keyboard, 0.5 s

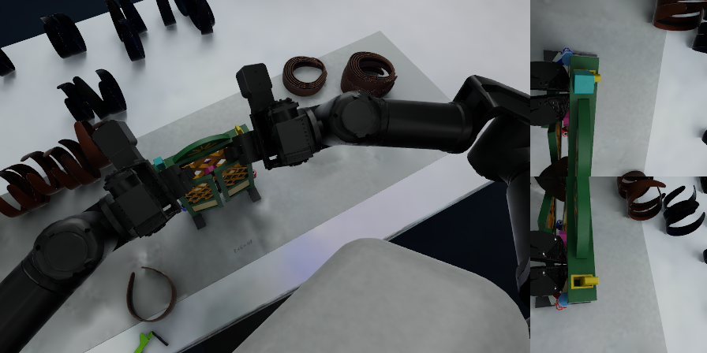R -74 639 317, -44 85 30, 85 29 44, 0. L -175 641 265, 1 84 54, 85 -29 44, 0. Camera 872, 0 93 38, 100 0 0

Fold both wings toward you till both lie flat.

R> d2 f3 s16 L> d12 f3 s11
